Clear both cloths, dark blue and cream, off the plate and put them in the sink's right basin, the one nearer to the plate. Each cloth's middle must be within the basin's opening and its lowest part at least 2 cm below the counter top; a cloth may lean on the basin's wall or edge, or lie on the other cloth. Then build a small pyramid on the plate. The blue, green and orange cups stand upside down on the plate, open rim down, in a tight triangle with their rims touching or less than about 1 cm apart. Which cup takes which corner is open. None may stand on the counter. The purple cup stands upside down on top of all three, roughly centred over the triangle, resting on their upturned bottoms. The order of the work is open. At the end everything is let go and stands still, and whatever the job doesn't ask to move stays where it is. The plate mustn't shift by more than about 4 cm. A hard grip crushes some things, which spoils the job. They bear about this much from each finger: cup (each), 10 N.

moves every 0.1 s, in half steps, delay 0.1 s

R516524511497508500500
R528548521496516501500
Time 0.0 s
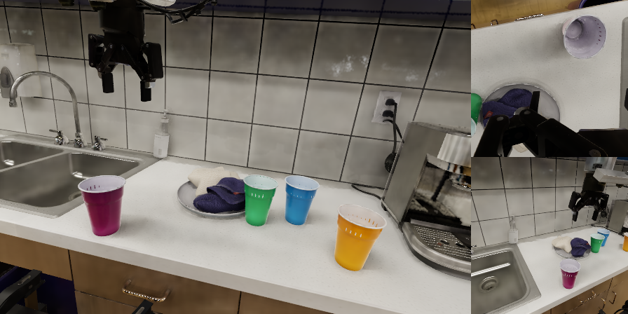C517 R446515367496599512406492532087e432417246

R539564529494520499500
R552570541493520500500
R561566549493520500500
R566558553494518499500
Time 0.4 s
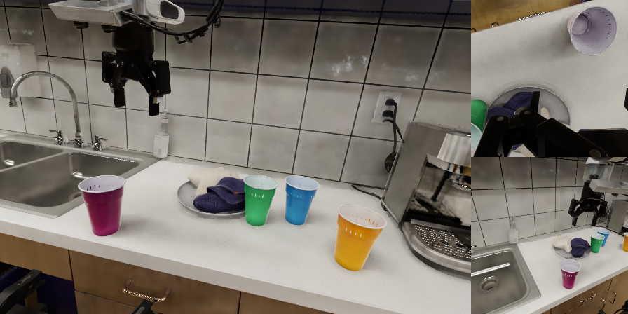C517 R449522370496599511408493538087e432416252

R573550563493518498500
R577546567493516498500
R574542567493516498500
R578544569493514498500
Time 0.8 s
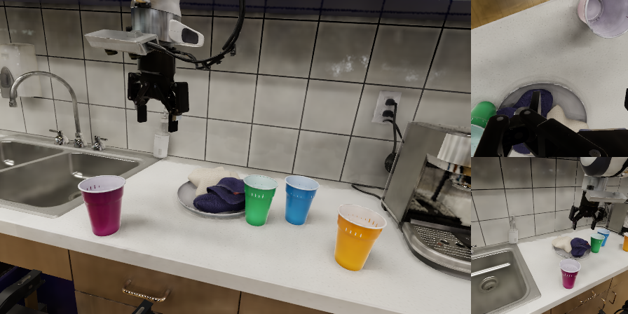C517 R458530375497600509411493546087e435415264

R579544571493514498500
R578542569493514498500
R581544569493514498500
R582544571495516496500
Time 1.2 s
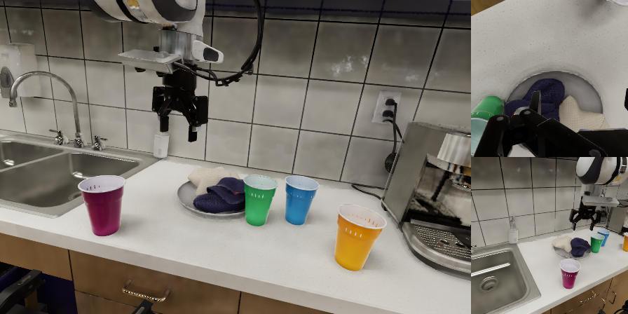C517 R469537384497600507415494552087e440416279

R580544568494514495500
R580546568494516495500
R577546567494516495500
R575542564495514496500
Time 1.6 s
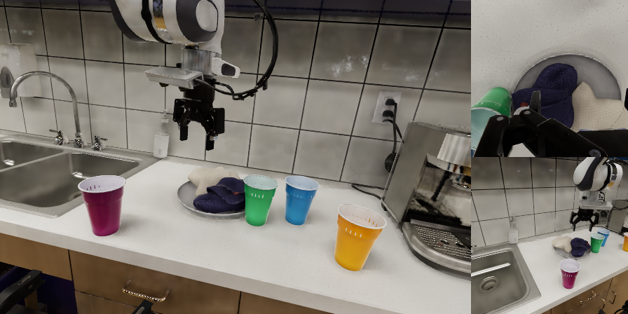C517 R479543392498600505419495558087e444419291

R561534552495512496500
R552530546495512496500
R543528538495514496500
R538524534493514498500
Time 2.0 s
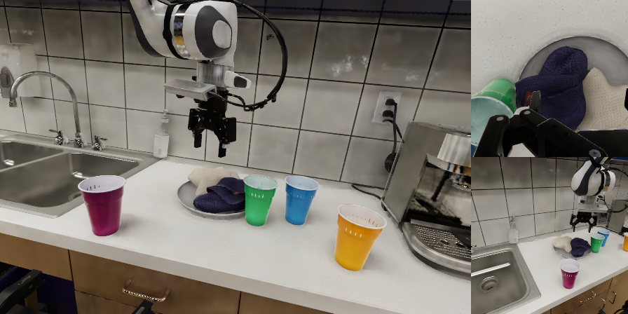C517 R485548397499600504422497562087e448423299

R536522528493512498500
R532518523494510499500
R529516519494508499500
R526514518494508499500
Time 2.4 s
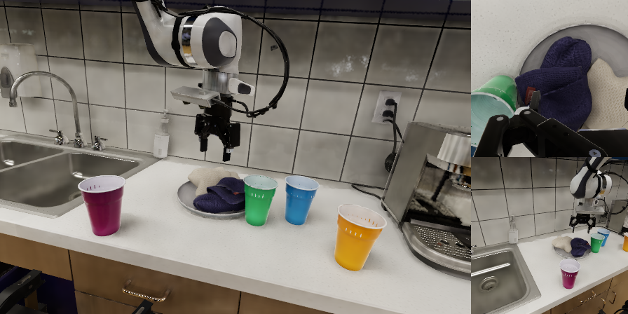C517 R489552401499600503426497567087e450426305

R525512517494508499500
R522512516494508499500
R519508513494508499500
R517504510494506499500
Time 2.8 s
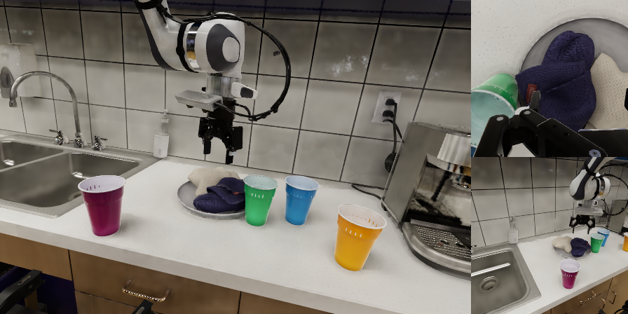C517 R491554402499600502428498569087e451427307

R513500508494504499500
R512498506
R511498504
R510498503
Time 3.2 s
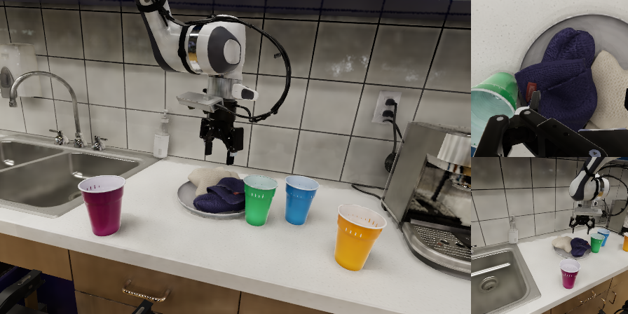C517 R492555403499600502428498570087e451428308

R510498503
R508500501
R506500501
hold
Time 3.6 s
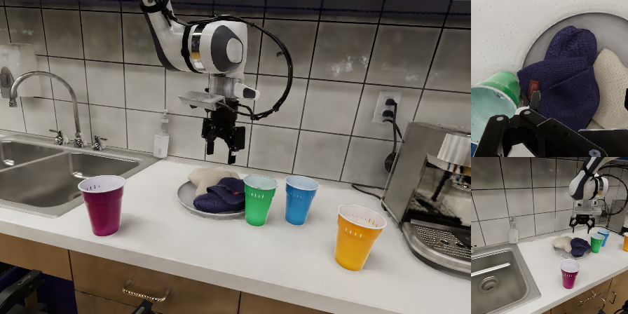C517 R493554403500600500429500571087e451429309

hold
hold
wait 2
R482524489500506500500
R467548479500510500500
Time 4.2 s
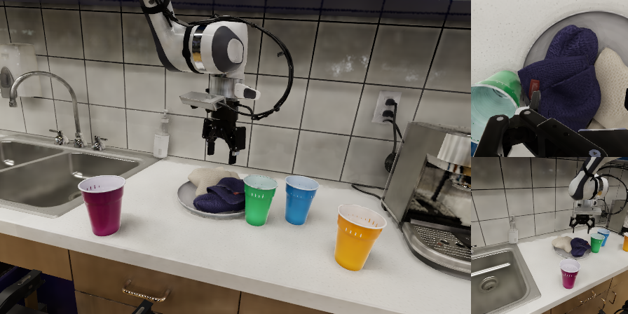C517 R493555404500600500429500571087e451429310

R461558474502512499500
R455572473504512499500
R455580473504512499500
R467562479504508499500
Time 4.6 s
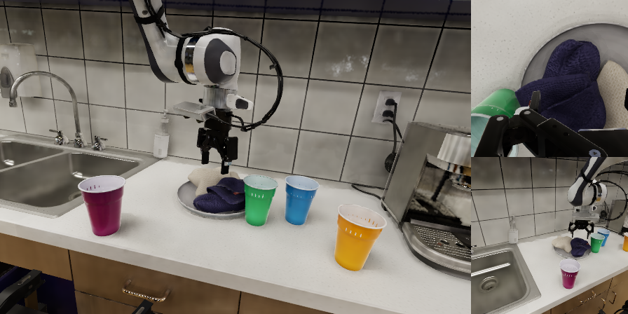C517 R489563400499600498433501575087e451430312

R478564487506506498500
R485566493507504500500
R490550497507504500500
R492552499506504501500
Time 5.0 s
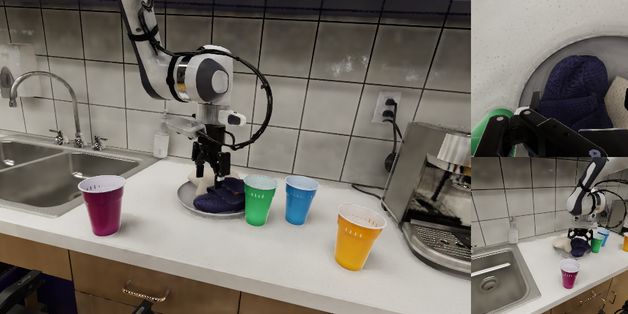C517 R486571398500600497435502576087e451432314

R491550502506502501500
R490548503506502501500
R491536504507502502500
R490532507507502502500
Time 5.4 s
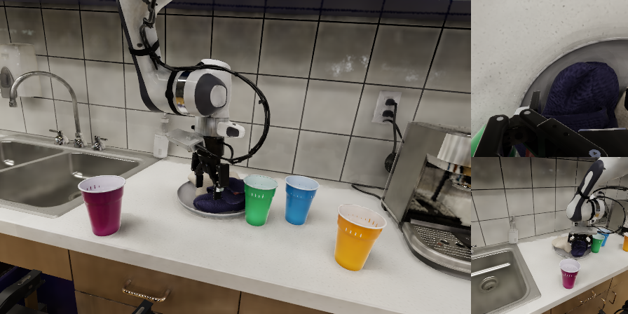C517 R486578397501600497435503576087e452435318

R490528510508502501500
R490526510508502501500
R490524510507502502500
R490524510507502502500
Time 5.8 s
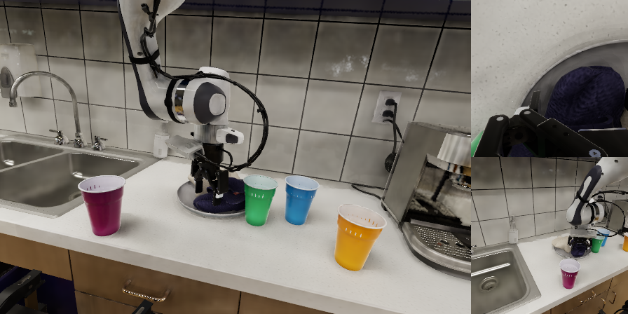C517 R486583397501600497435503576087e452437320

R490524510507502502500
R491524512507502502500
R491520512507502502500
R492514513507504502500
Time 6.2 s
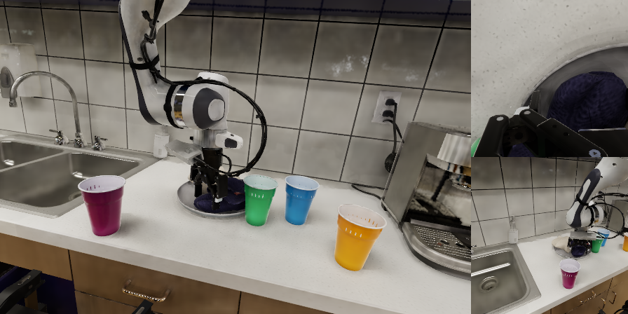C517 R486586396501600497435503576087e453439322

R492508513507504502500
R492504513508504504500
R492502513508502504500
R491502512507502502500
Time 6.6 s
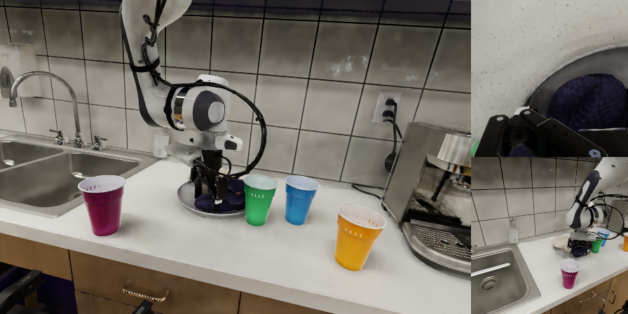C517 R486587397501600497435503576087e453439322

R493504508507500502500
R497504502
hold
R501500494
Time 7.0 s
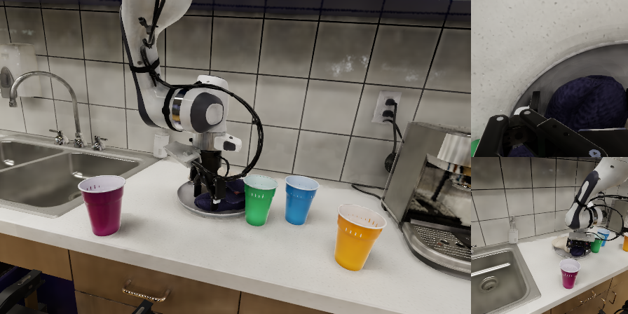C517 R485587399500600500437500578087e453440323

R501498494
R498498494
R496498495
R496496495
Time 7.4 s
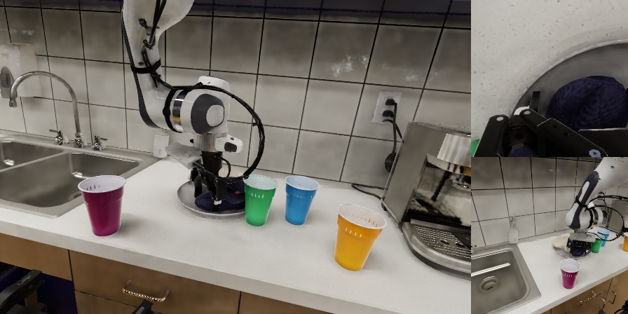C517 R485588398500600500436500577087e454440323

R498496497
R499494498
R499494498
R499494498
R499496498500500500460
R499498498500500500460
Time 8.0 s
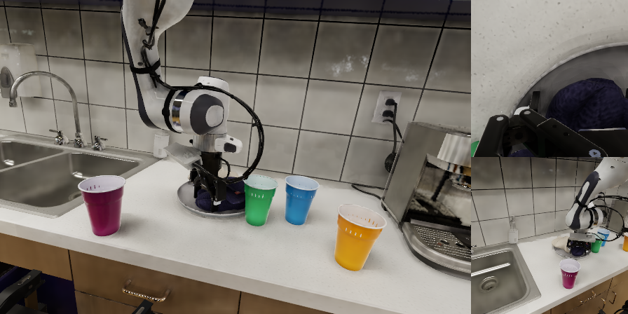C517 R485588398500600500436500577087e454440323

R499502498500500500460
R500504500500500500460
R500504500500500500460
R500504500500500500460
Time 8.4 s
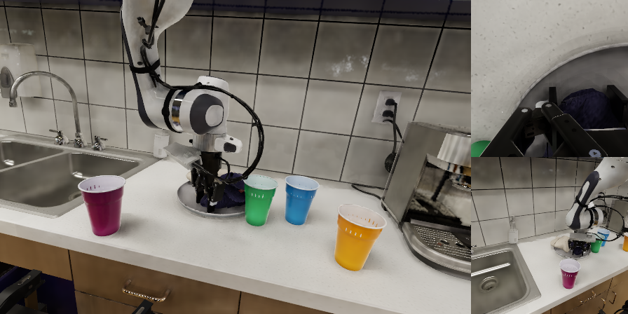C517 R485588398500600500436500577055e454440322

R500500500500500500460
R500496500500500500460
R497486500500500500460
R493476500
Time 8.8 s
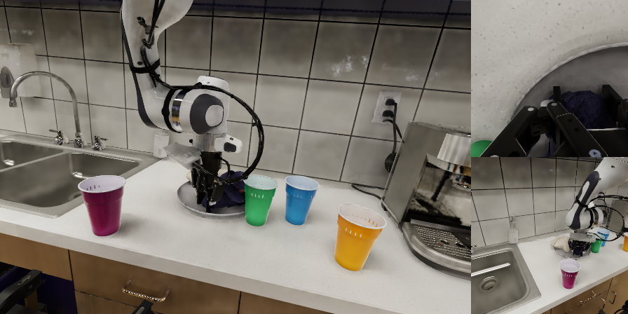C517 R485587398500600500436499577046e453439322

R484452499
R476432498
R465402493
R458378491
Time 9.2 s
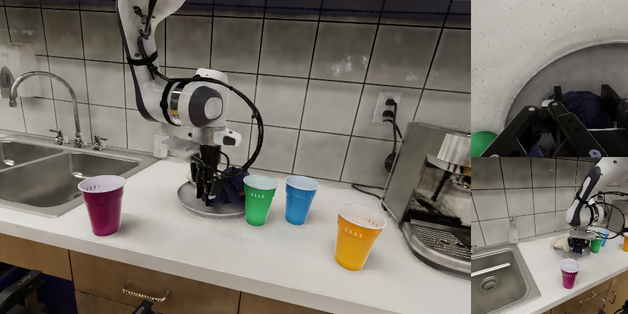C517 R484583399500600502436498576045e453437320

R458358486494504499490
R463348483494504499490
R470354480493504498490
R479364478494504495490
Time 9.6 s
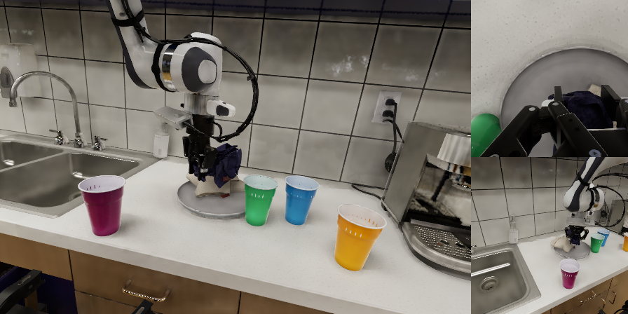C517 R477565401498600503435496576044e448429310

R492410479494504495490
R500454480494504495490
R507488480494504495490
R511504484491504494490
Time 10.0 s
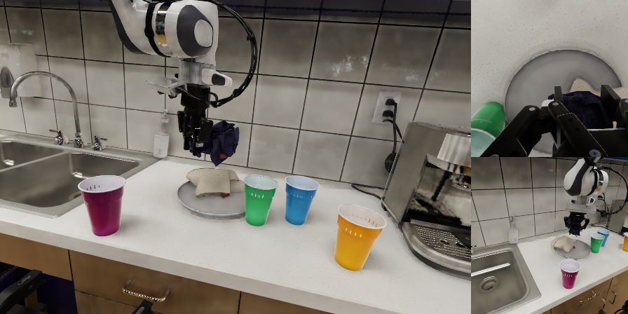C517 R473548400497600504435495576044e445422300

R511506487491504494490
R511502492492504493490
R509500496495504496490
R507500500496504498460
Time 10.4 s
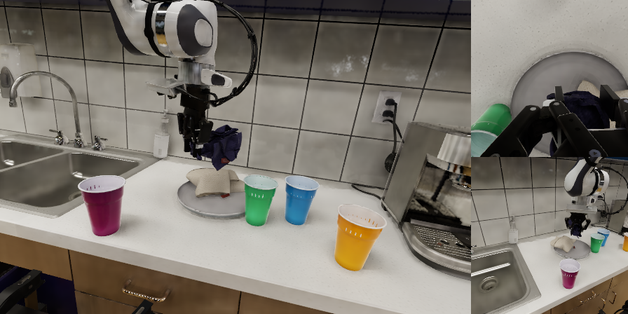C517 R474548398499600502435498576043e444422299

R505500504499502498464
R505498506499500498464
R502498509500500500464
R500500507
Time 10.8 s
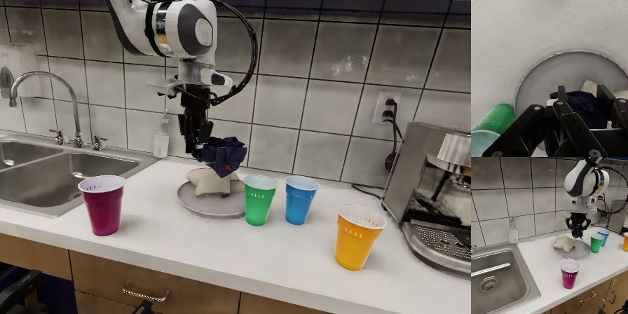C517 R475548397500600500436500577037e444422299

R501502504
R501504504
R500504503
hold
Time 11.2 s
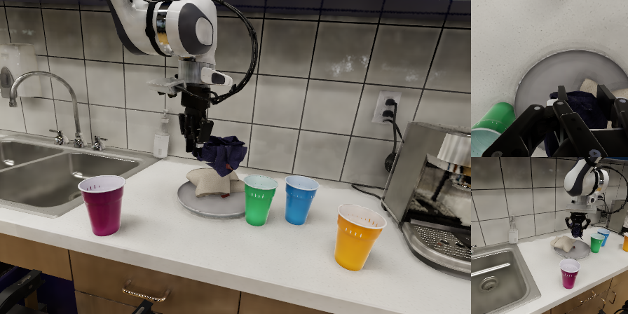C517 R475548398500600500436500577037e444422300

hold
hold
R469498505
R441498511503502500490
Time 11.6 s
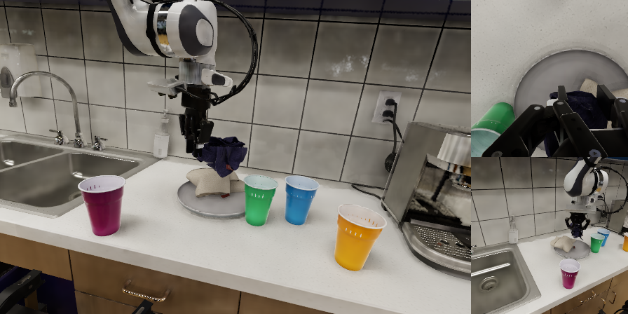C517 R475548398500600500436500577037e444422300

R413498517506504501490
R421498514506504501490
R417500512507504502490
R417500512507504502490
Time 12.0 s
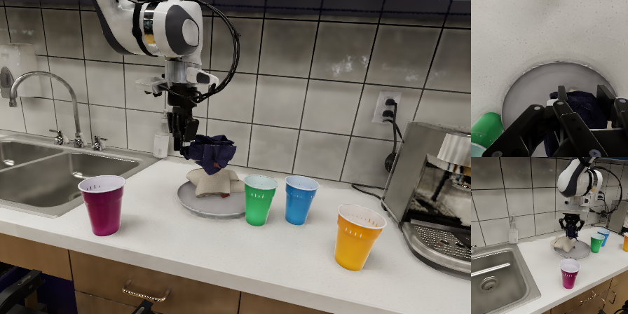C517 R464548401500600500437500578037e442422301

R409500512510506503490
R423500510510504503490
R420502509510504503490
R416502507510504503490
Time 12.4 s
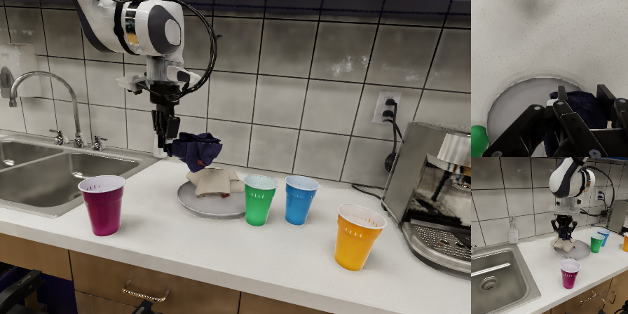C517 R453548403499600501439498579037e439422301

R407504509510506503490
R420504507510504503490
R419506508508504504490
R418508511508504504490
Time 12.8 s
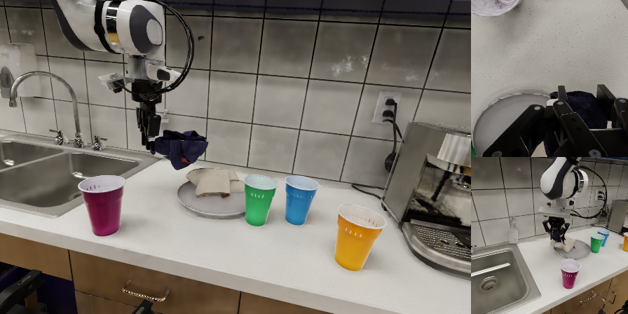C517 R440548405499600503440497580037e437422301

R411510514508506504490
R424510511508504504490
R419512515508504504490
R417512519510504503490
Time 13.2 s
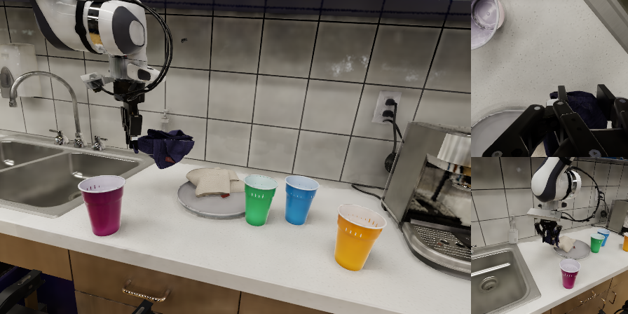C517 R428549407498600505441495581037e434423302

R409514522510504503490
R424512521507504502490
R423514524507504502490
R423514527508504501490
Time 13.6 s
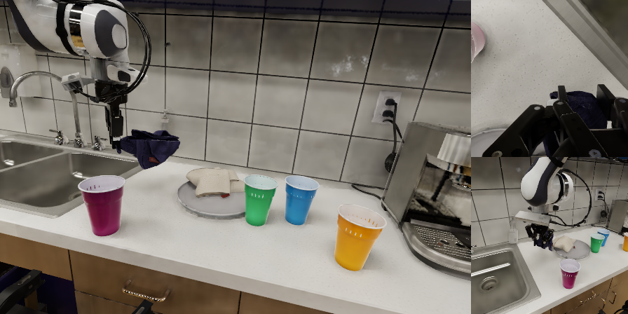C517 R416551408496600506443493582037e432424304

R413518530508504501490
R426516525508502501490
R423518524508502501490
R422520525508502501490
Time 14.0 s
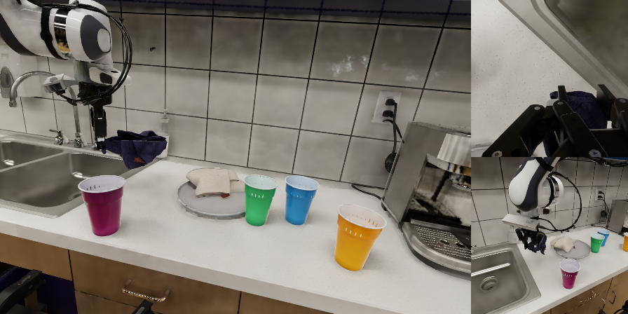C517 R406552410496600508444491583036e429426307

R414524528508504501490
R426520525507502502490
R423524527507502502490
R421528528507502502490
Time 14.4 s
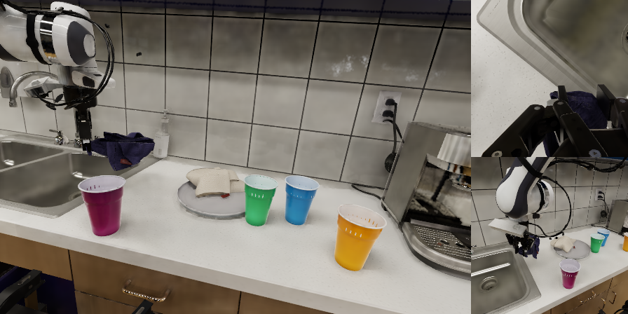C517 R393556412496599509446490583036e425429311

R413532530510504503490
R425528526508502504490
R425532526508502504490
R423536527508502504490
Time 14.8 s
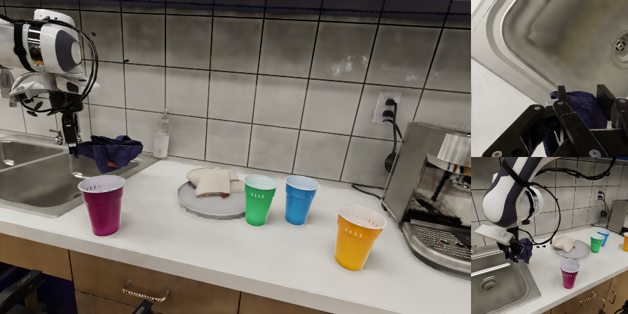C517 R382560415495599511447488584036e421432315

R415540530510504503490
R427536526508502504490
R427542526508502504490
R430548529510504503490
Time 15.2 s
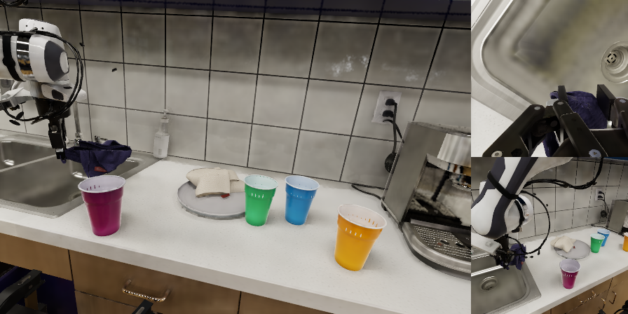C517 R371565416494599512449486585036e416437319

R427554532510504503490
R439546528508502501490
R439552528510502503490
R440558530510504503490
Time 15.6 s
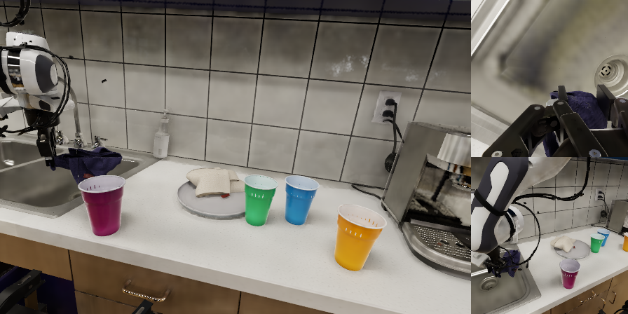C517 R361573418493599514450485585036e411443323

R438566531511504504490
R449556528508504504490
R450564527508502504490
R454568529508502504490
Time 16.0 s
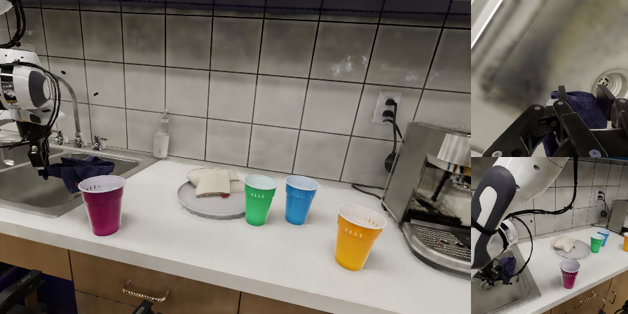C517 R354582420493599515452483586036e405451327

R453578527510502503490
R460566527510502503490
R463572525508500501490
R468572524507500502490
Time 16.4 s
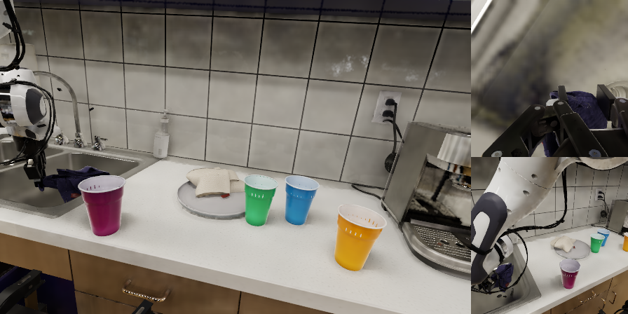C517 R348593421493598516453482586036e401460330

R473570525507500502490
R476566525507500502490
R479546523508500504490
R483538520508500504490
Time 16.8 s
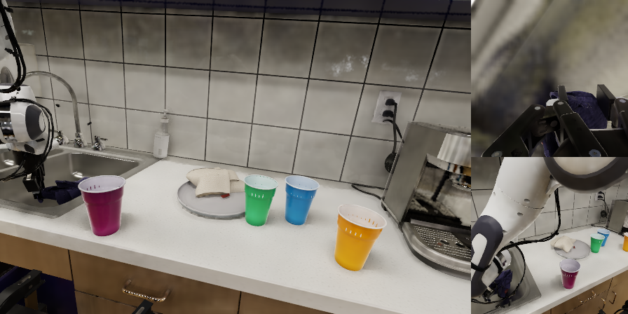C517 R346602421493599516453483586036e398467333

R487530519508500504490
R490528517507500502490
R493528515507500502490
R492528513507500502490
